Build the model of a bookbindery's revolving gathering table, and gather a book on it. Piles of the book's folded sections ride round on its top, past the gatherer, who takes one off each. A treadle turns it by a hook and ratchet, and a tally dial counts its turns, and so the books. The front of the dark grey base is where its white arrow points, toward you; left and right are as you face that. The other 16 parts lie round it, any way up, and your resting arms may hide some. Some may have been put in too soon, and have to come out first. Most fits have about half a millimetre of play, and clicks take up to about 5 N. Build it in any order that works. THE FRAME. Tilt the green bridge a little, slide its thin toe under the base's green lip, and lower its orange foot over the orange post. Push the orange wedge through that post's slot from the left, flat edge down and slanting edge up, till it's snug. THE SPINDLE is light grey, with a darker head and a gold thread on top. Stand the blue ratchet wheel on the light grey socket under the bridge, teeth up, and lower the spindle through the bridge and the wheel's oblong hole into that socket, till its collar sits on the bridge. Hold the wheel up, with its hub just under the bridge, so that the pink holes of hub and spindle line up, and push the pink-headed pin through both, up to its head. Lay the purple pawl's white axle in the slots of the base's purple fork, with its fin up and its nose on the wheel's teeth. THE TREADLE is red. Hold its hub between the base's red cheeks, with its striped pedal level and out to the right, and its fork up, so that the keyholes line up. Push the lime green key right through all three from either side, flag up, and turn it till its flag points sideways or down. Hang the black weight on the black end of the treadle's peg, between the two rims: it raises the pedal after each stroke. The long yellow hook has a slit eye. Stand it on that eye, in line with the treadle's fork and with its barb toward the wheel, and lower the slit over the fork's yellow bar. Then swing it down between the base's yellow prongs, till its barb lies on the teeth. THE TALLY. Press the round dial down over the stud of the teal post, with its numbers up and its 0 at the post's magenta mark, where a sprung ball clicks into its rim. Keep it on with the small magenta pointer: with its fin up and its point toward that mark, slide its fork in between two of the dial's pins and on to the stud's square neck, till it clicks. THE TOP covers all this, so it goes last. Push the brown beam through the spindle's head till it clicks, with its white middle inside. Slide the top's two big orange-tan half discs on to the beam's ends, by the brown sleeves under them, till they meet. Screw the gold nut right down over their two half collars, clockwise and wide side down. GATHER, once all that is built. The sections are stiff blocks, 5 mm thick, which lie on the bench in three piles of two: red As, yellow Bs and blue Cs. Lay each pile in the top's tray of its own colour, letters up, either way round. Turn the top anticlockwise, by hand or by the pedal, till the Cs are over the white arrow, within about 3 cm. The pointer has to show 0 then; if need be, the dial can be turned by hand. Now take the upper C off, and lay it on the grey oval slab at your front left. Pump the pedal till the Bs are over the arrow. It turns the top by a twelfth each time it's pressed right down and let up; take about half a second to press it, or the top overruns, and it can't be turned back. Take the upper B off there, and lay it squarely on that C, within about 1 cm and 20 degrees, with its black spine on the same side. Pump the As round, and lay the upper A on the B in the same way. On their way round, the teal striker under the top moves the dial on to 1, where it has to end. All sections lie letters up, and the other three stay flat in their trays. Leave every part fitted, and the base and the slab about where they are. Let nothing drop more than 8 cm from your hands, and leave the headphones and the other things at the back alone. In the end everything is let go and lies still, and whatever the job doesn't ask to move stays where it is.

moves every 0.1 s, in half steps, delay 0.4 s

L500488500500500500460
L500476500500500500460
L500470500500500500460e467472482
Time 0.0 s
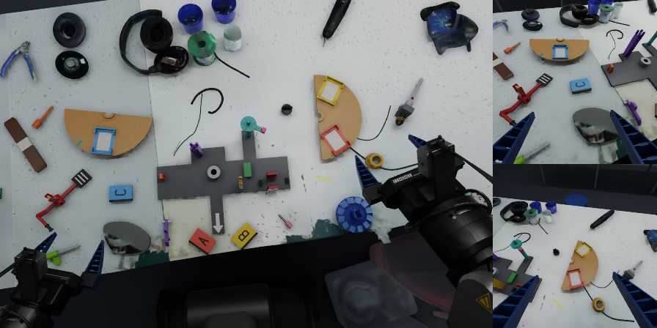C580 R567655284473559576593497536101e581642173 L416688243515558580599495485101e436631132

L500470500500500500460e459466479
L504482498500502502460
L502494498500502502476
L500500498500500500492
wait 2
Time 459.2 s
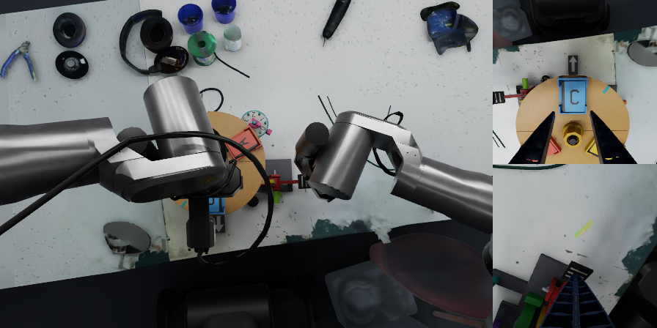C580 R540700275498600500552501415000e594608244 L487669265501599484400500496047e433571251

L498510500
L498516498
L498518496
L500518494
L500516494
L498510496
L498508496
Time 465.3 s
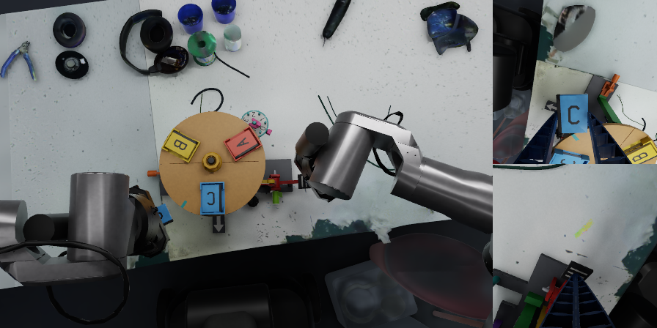C580 R540700275498600500552501415000e594608244 L460677253496600503457495590039e403580240

hold
L498504500500502500500e498504498
L488516501500510502500e492514495
L476532500500522502500e485528489
L464548499500530504500e477540484
L454560495499534508500e476548478
L445568486499538510500e474554474
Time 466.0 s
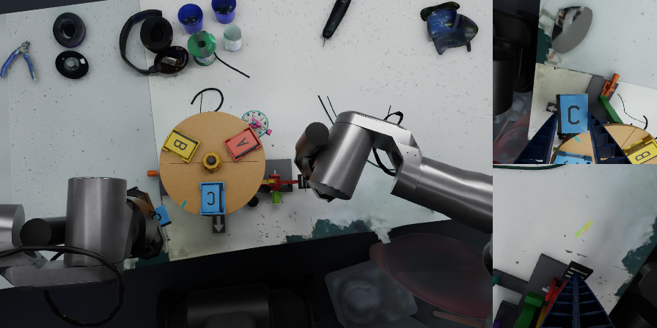C580 R540700275498600500552501415000e594608244 L459678253496600504461495592039e401581239

L437572477497542512500e470556466
L434572469495544514500e473554462
L436568465493542514500e475550460
L439560461493538512500e477542460
L446550464495532512500e481534464
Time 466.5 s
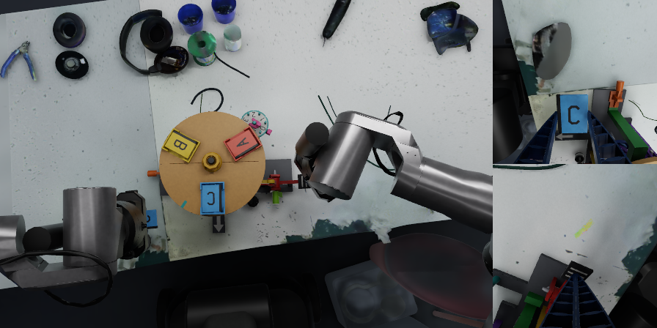C580 R540700275498600500552501415000e594608244 L449692252492599506494493600039e396591234

L458538469495524510500e488526473
L475524480496514506500e493516483
L488510493e497506492
L496502500
hold
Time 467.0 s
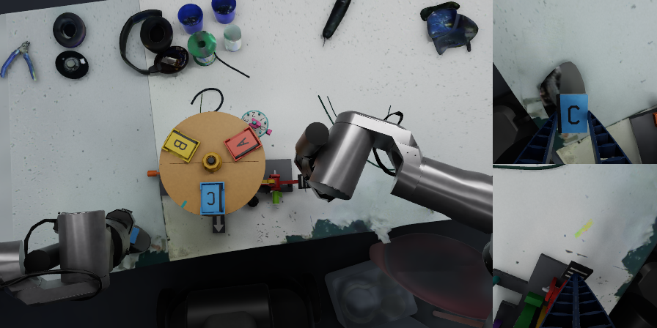C580 R540700275498600500552501415000e594608244 L434707243484598507531499595039e390602225

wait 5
L500504500
L500506500
L502508500
L502510498498500498500
L502510498
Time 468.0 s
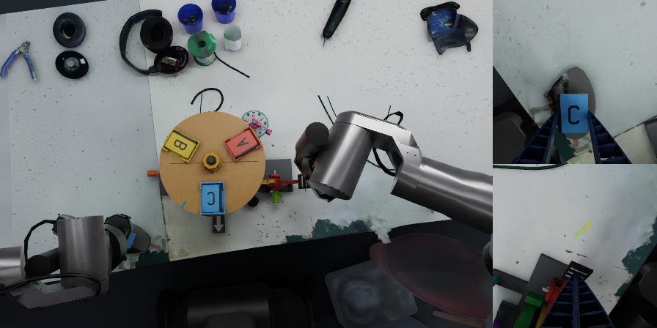C580 R540700275498600500552501415000e594608244 L432709242482598506535501594039e390604223

L502510496
L504510496
L504508498498500498500e505494510
L502508498e505494510
L500508500
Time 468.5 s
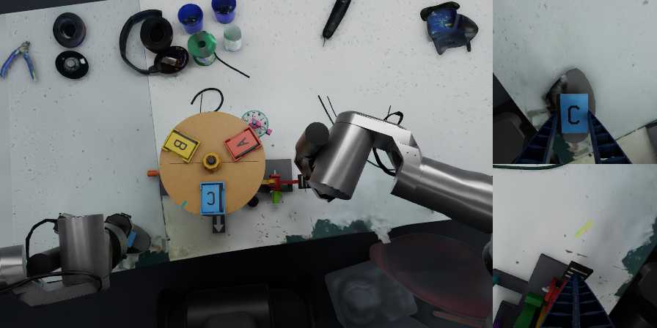C580 R540700275498600500552501415000e594608244 L432711242482598506535501594039e390605223

L502510500
L502510500
L502506498
L502504496
hold
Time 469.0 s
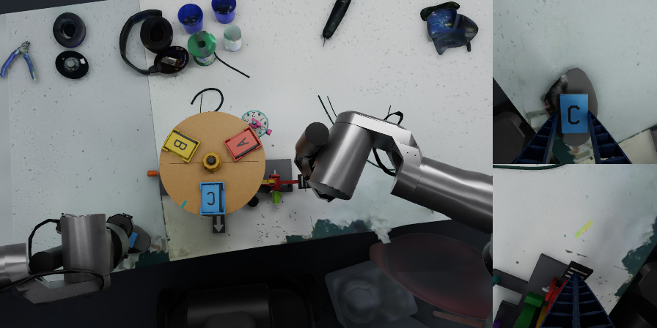C580 R540700275498600500552501415000e594608244 L432713242483598505535501594039e391605224

hold
hold
hold
hold
L500500500500500500514
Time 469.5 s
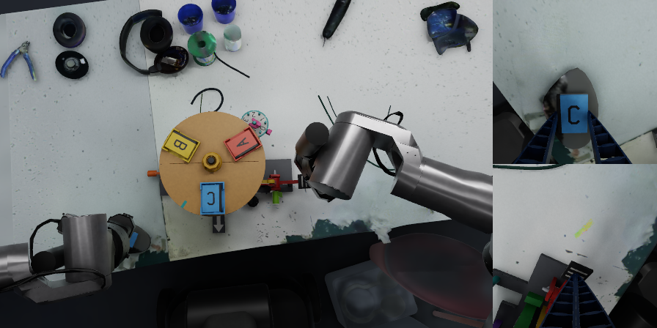C580 R540700275498600500552501415000e594608244 L432714242483598505535501594039e391605224

L500500500500500500508
hold
hold
hold
hold
hold
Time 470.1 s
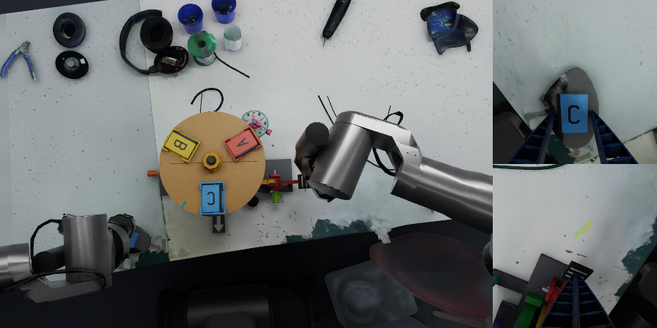C580 R540700275498600500552501415000e594608244 L432714241483598505535501594048e391605224

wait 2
L502488500
L504476500
L504470500
L504470500
L504470500
L504470500
L502482502
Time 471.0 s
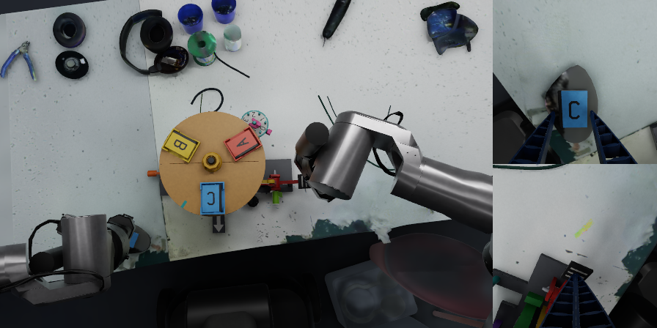C580 R540700275498600500552501415000e594608244 L432712241483598504535502594047e391604225

L500494502e503490508
Le504492506
hold
hold
hold
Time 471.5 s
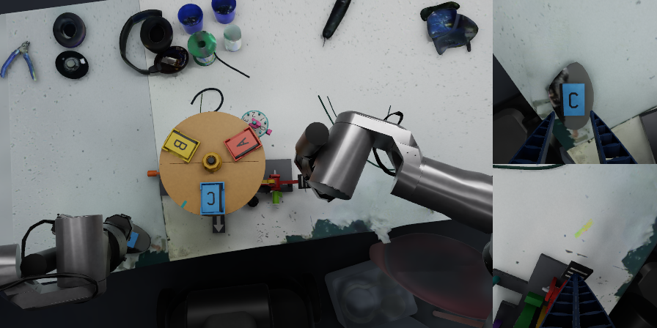C580 R540700275498600500552501415000e594608244 L433705241483598505535501594047e390601225

R504512500 L504492502500494500500
R506524500 L506486506500490500500
R506532496 L507482509500492500500
R502532494 L507484509500492498500
R500532494 L507484509500490498500
R500532494 L505484510500490500500e507480513
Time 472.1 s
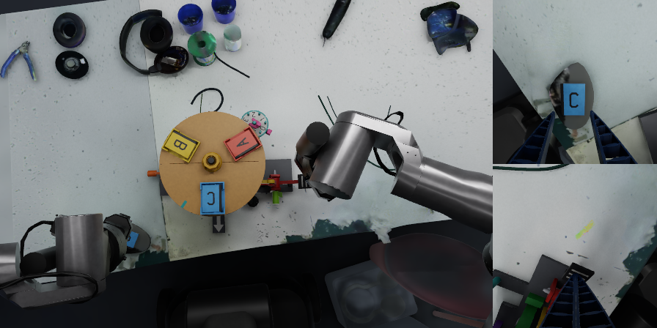C580 R540701275498600501552501415000e594608244 L434705241483598504532502595047e390599226

R500524494 L503488508e507480515
R498524494 L505488508502494500500
R496530496 L507484509500488498500
R496526494 L509484509500490498500
R496520494 L507484515502488500500
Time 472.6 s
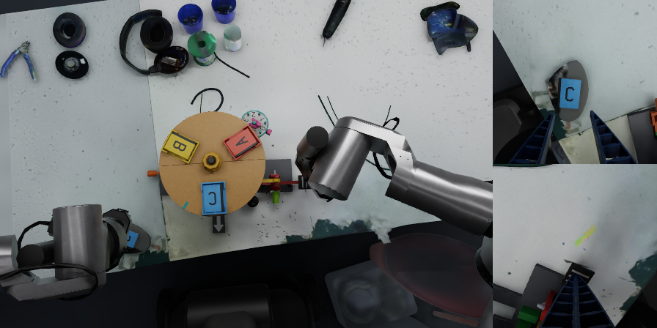C580 R541707275498600501552501415000e593611243 L435701243483599502524502597047e391597228

R496518496 L509480515500484500500
R498502494 L511482513500486498500e511478517
R500484494 L507488513502490500500e511478515
R502472496 L503490508502492500500
R502470502 L504492506500492500500
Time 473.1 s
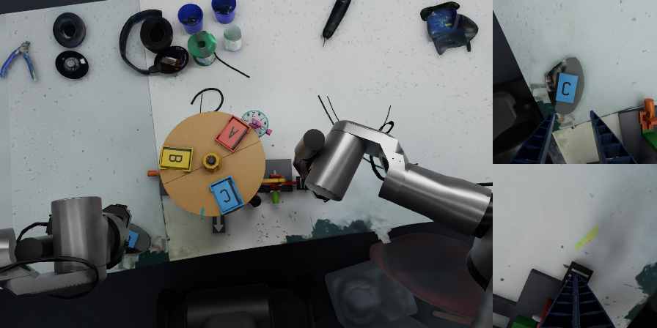C580 R541712276498600501552501415000e592613243 L437697245484599500514502599047e392594229

R502476502 L504492506500494500500
R498476502 L505492508502494500500
R496472500 L505492508500492500500e509484511
R494470502 L506490506500492500500e511482513
R494470502 L503490510502492500500
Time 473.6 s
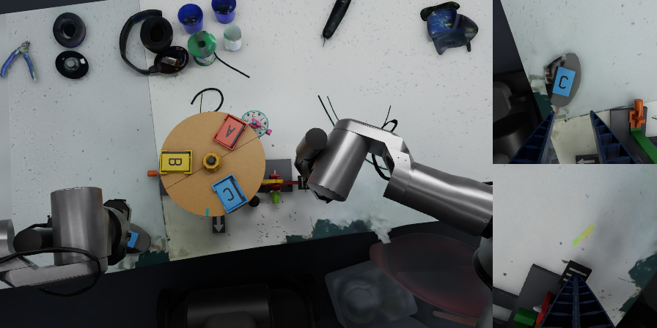C580 R541708275498600500552501415000e593611243 L439694247485599499505501600047e393591231

R494472502 L506492506500492500500
R500496502 L509490509500490500500
R504518502 L509488511502488500500
R506528498 L509486511502488500500
R502532494 L509486511500488500500e511480511
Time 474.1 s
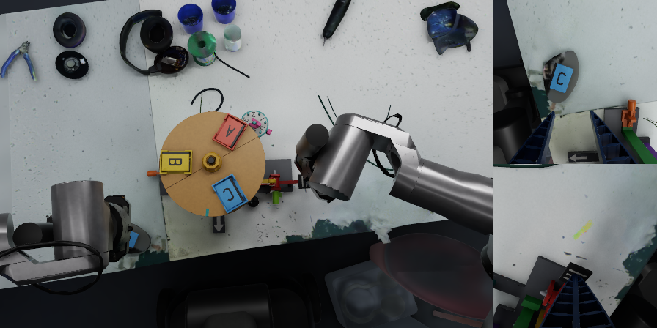C580 R540701274498600500552501415000e594609243 L440692248485599498498501600047e395589233

R502532494 L511488513500488498500e513478513
R500534494 L509488513502488500500
R500524496 L505492508500492500500
R498524494 L507490509500490500500
R496528496 L511486513502484500500
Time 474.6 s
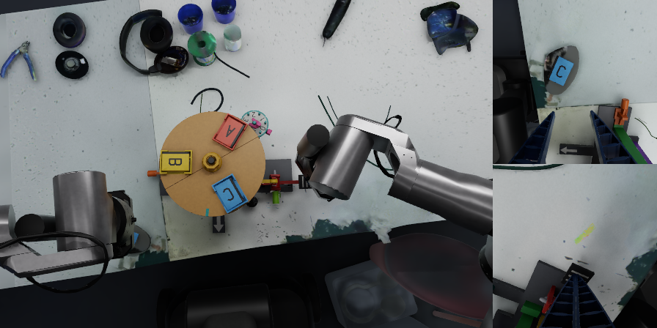C580 R541705275498600501552501415000e594610243 L443689250486599497487501599047e397587235

R496526494 L511488511500488500500
R496520494 L511486511500488500500
R496518496 L515482513502482500500e515478511
R498502494 L515484513502484498500e515476511
R500484494 L509490511500490500500
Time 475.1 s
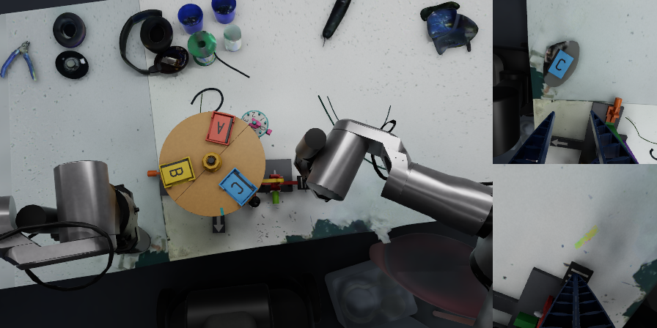C580 R541711276498600501552501415000e592613243 L445686253486599496476501597047e399585237

R502474496 L506494506500492500500
R502470502 L508492507500492500500
R502474502 L506492506500492500500
R498476502 L505492508502492500500
R496474500 L508492507502492500500e512484507
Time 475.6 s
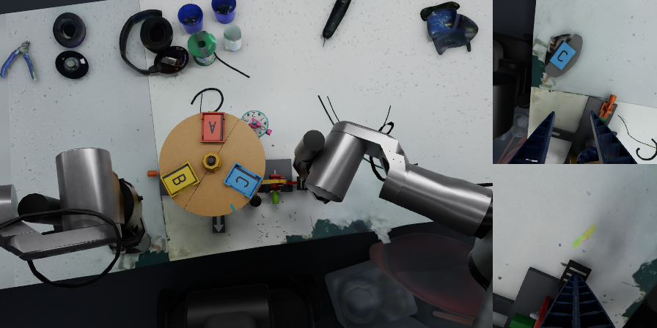C580 R541711274498600500552501415000e592613243 L448683255488599494464501593047e401581239

R494470502 L510492507500492500500e513482509
R494470502 L505494508500492500500
R494472502 L506494506500492500500
R500494502 L510492507500488500500
R504518502 L513488509502486500500
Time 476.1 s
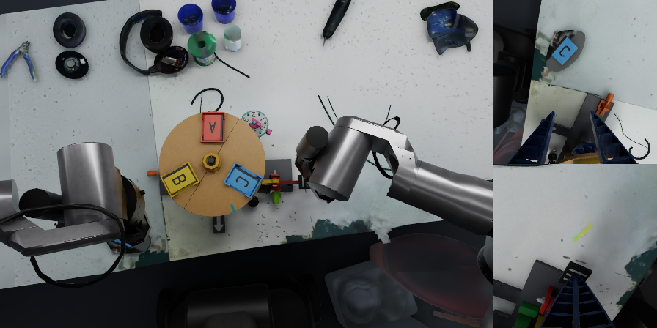C580 R541704274498600500552501415000e594610243 L450681256489599493458501591047e403580240

R506528498 L513488511502486500500
R504532494 L513488509500488500500
R502532496 L513490509500488500500
R500534496 L513490509502486500500e517484509
R498524494 L510492507502490500500e516482507
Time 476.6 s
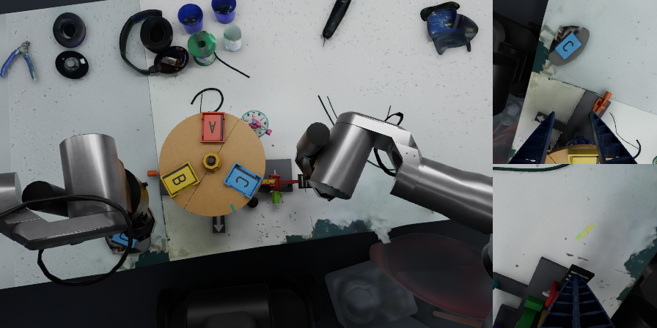C580 R541702275498600501552501415000e594609243 L452679257489599492448501586047e405578241

R498524494 L509490509500490502500
R496528496 L515490509500484500500
R496526494 L513490509500488500500
R496520494 L516490507500486500500
R494518496 L519486509502480500500
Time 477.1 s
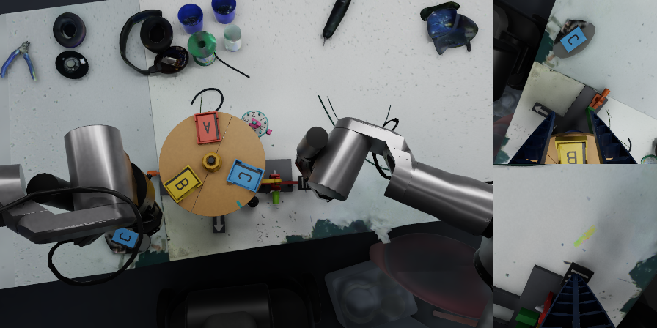C580 R542708276498600501552501415000e593612243 L456677259490599492439501580047e407576243

R498502494 L517488509502484500500
R500484494 L514492507500490500500
R500474496 L512494505500490500500e516486505
R502470500 L510494507500490500500e516484505
R502474502 L506494506500492502500
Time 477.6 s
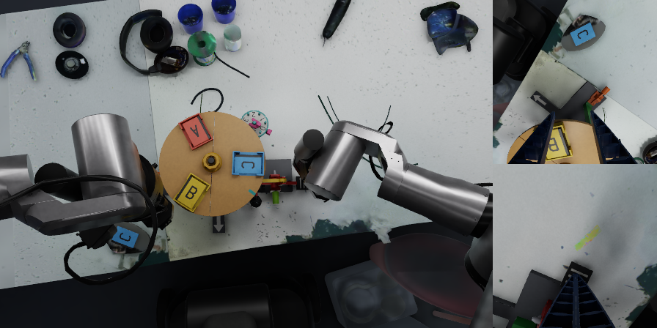C580 R541713275498600500552501415000e591614243 L460674261492599490428501570047e410575244

R498476502 L508496505500492500500
R496474502 L510496503500492500500
R494470502 L510494505502492500500
R494470502 L512494505502492500500
R494472502 L510494505500492500500
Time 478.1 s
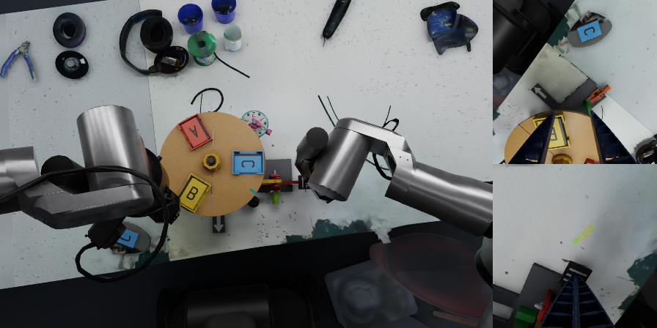C580 R541707275498600500552501415000e593611243 L462673262493599489423501563047e413573245

R500494502 L514492505500488500500
R504518500 L516492507500484502500
R506528498 L518492507500486500500
R504532494 L518492505500488500500
R502532496 L518492505500486500500
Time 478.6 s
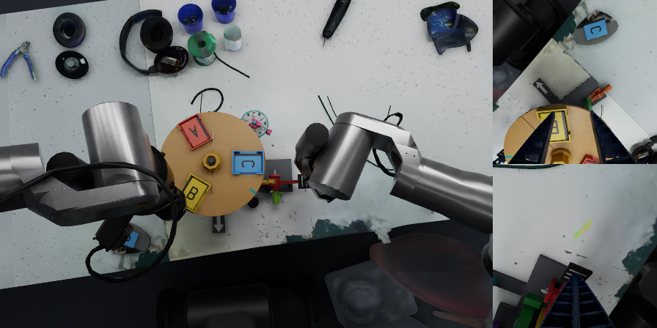C580 R540700275498600500552501415000e594608243 L465672262494599489418501557047e415573246

R500534494 L518494505500486500500
R498524494 L510496505500492500500e514486503
R498524494 L512494503500490500500e516486503
R496528496 L516494505502484502500
R496526494 L516496505500486502500
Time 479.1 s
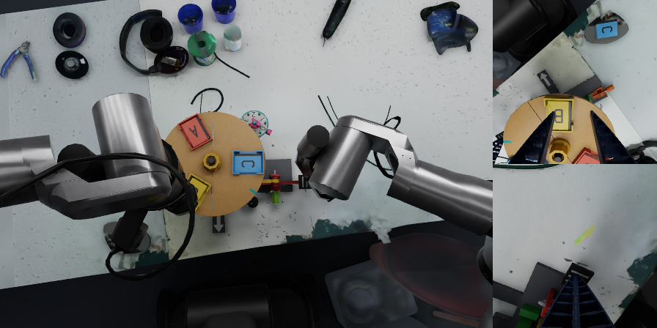C580 R541706276498600501552501415000e593610243 L469670264495599488411501545047e418572247

R496520494 L520494503500486500500
R496518496 L526492504500480500500
R498502494 L524494504500484500500
R500484494 L516496505500490500500
R500474496 L512496503500490500500
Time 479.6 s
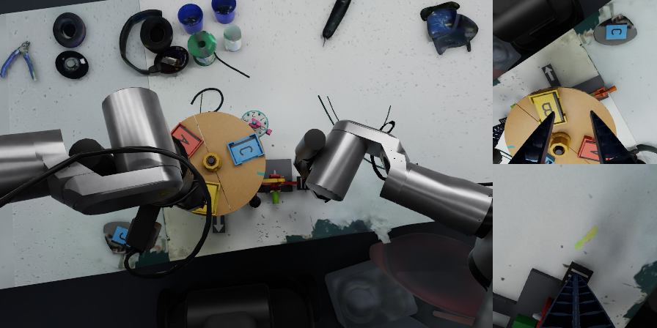C580 R541712275498600501552501415000e592613243 L473669264496599487406501534047e422571248

R502470502 L512496501500490500500
R502474502 L510498501500492500500
R500476502 L510498503500494500500
R496478500 L512498503500494500500
R494478502 L510498503500494500500
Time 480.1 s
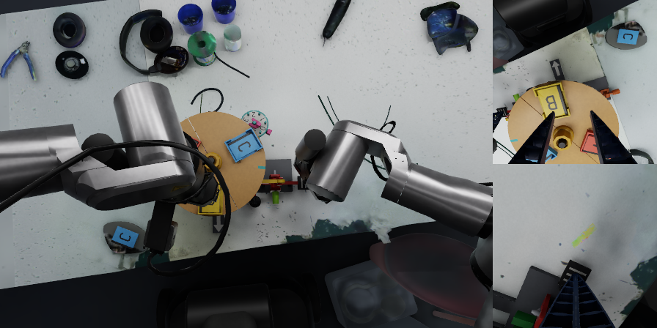C580 R541709274498600500552501415000e592612243 L478668265498599486403501522047e425570249

R496480502 L508498501500494500500
R496480502 L508498501500494500500
R498482500 L508498503500494500500
R498484500 L508498503
R498488500 L506498502502496500500
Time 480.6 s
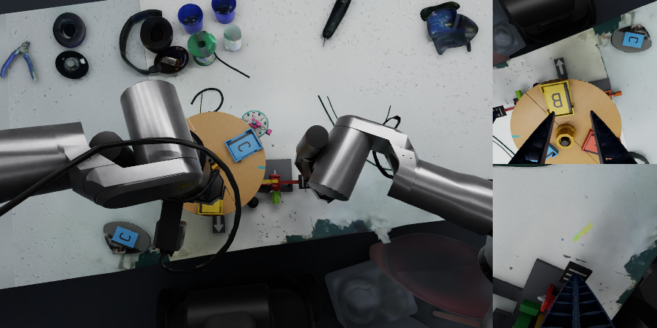C580 R541704275498600500552501415000e594609243 L480668265498599485401501516047e427571250

R498494502 L508500501500494500500
L510502501500494500500
L512502501500492500500
L510502501500492500500
L510502501500494500500
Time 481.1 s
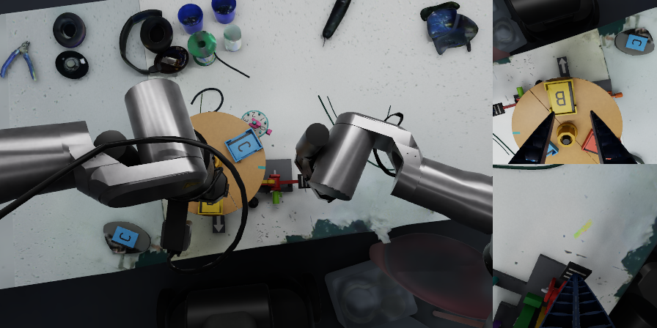C580 R540700275498600500552501415000e594608243 L481667265499599485401501512047e428571250

L510500501500494500500
L506500502
L506500502500496500500
L508502501500496500500
L508502501500494500500
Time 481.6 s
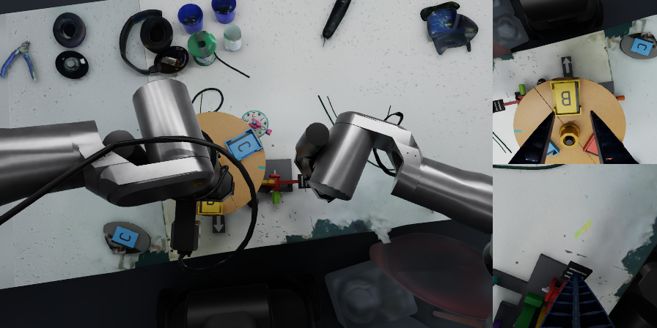C580 R540700275498600500552501415000e594608244 L484668265500599485400501506047e430571251

L508502501500494500500
L508502501500494500500
L510502501500494500500
L508502503500494500500
L504502502
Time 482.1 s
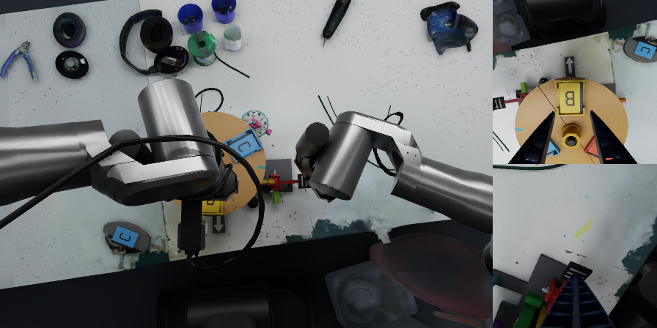C580 R540700275498600500552501415000e594608244 L485668265500599484400500501047e431571251

hold
hold
hold
L500508498
L498514498500502502500
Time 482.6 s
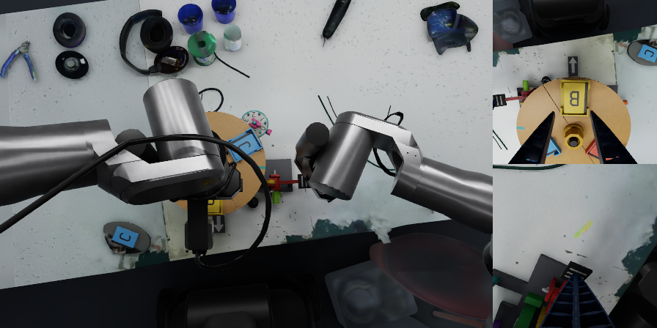C580 R540700275498600500552501415000e594608244 L487669265501599484400501498047e432572251

L496518496500504502500
L496516498500504500500
L496516498
L496510498
L498508496500504500500
L498510496
L498512496
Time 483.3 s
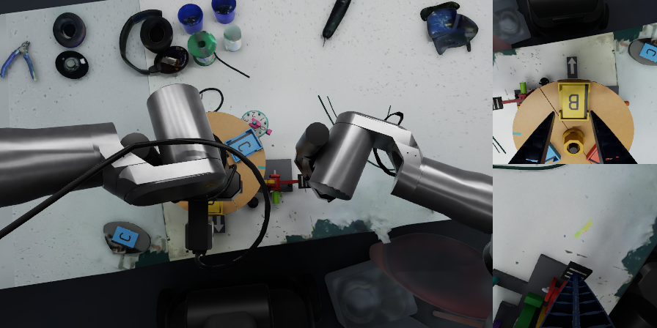C580 R540700275498600500552501415000e594608244 L487672265500599484400500499047e433573251

L498510498
L498510498
L498510498500502500500
L498510498
L498508498
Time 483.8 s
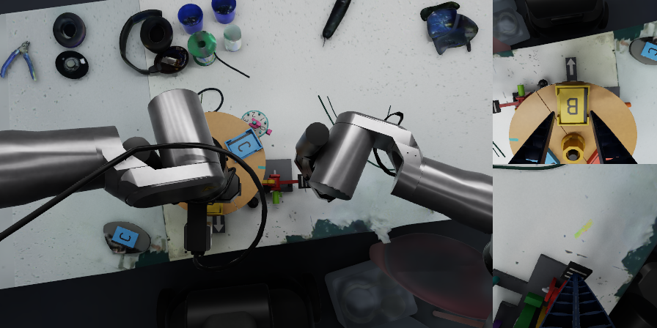C580 R540700275498600500552501415000e594608244 L486674264500599484400500501047e433575252

L498508498
L500508498
L500510498
L498510498e498516502
L498508500e496516502
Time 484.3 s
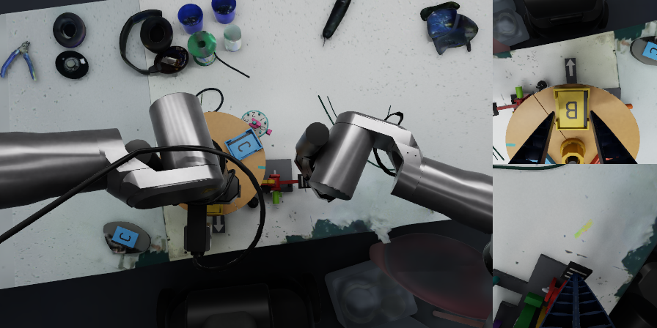C580 R540700275498600500552501415000e594608244 L486676264500599484400500501047e433576252

L500506498
hold
hold
hold
hold
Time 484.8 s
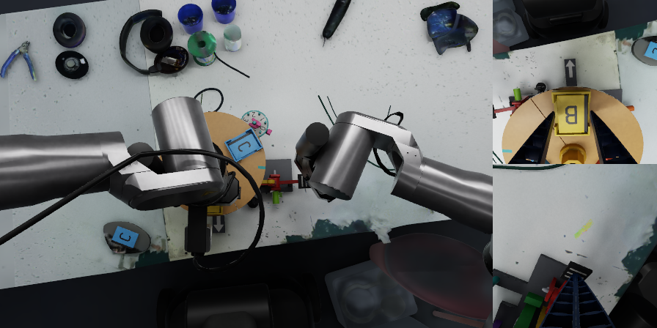C580 R540700275498600500552501415000e594608244 L486678263500599484400500502047e433578252

L500502500500502502486
L500500500500502500486
L500500500500500500492
L500500500500500500494
L500500500500500500494
L500500500500500500494
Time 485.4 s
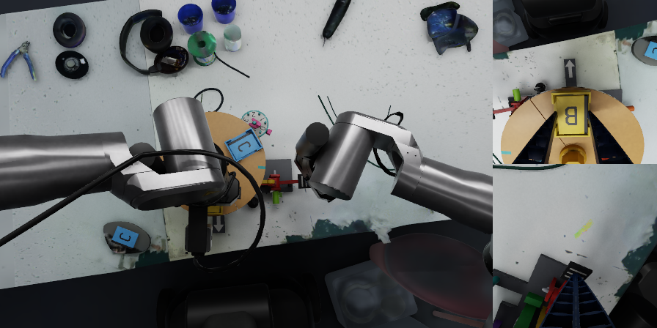C580 R540700275498600500552501415000e594608244 L486679263500599484400500502040e433578252

L500500500500500500504
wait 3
L500488500
L500476500
L500480500
L500480500
L500474498
L500480500
L500492500
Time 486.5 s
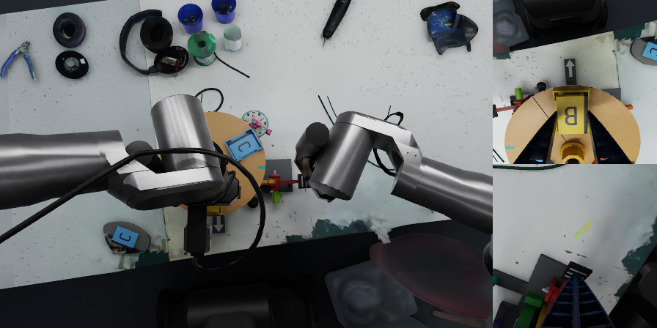C580 R540700275498600500552501415000e594608244 L486676263500599484400500502039e432577252

hold
hold
hold
L486500493500494500500e482506497
L457502481496480498500e439522489
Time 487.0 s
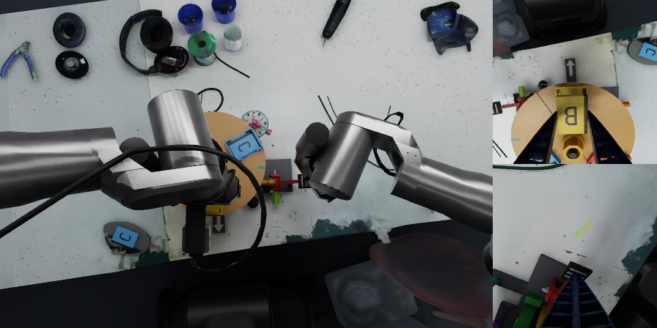C580 R540700275498600500552501415000e594608244 L486673263500599484400500502039e430576251

L422506468496464498500e394540472
L398506466498454500500e373548455
L400504467500456502500e386542445
L431504479502470502500e425526456
L473502490502488500500e469510480
L494500498
hold
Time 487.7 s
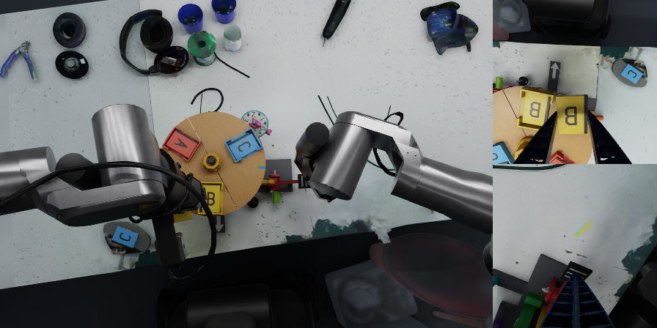C580 R540700275498600500552501415000e594608244 L469673258504599484403500474039e412582246

hold
hold
L494512500500492500500e494508496
L476538500500474498500e473524480
L450572496500450496500e451542458
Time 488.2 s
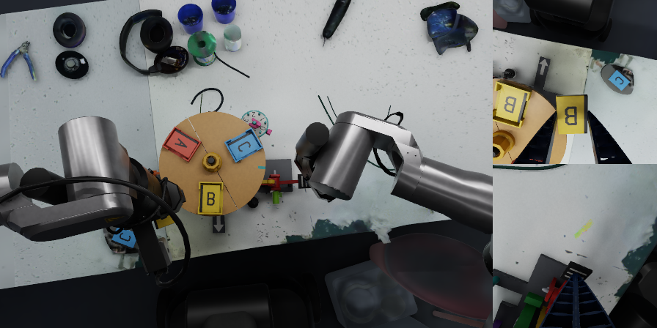C580 R540700275498600500552501415000e594608244 L463673256505599486406500466039e403585240

L423598482498432496500e435554435
L403610461498426498500e430554419
L394610442496426502500e434546409
L399596428494434504500e446534414
L415572432496450506500e461520429
L446544450496470504500e477508454
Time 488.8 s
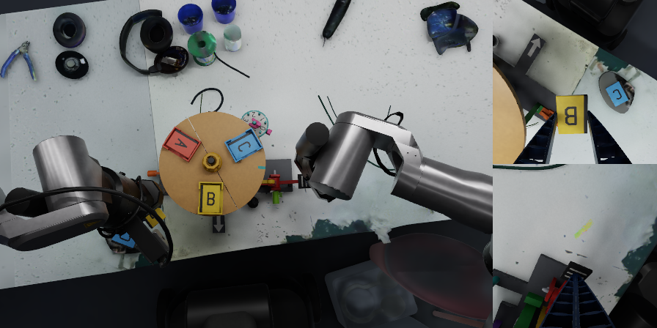C580 R540700275498600500552501415000e594608244 L451689255512599491428503431039e394592231

L480518476498490500500e491504481
L494504496
hold
hold
hold
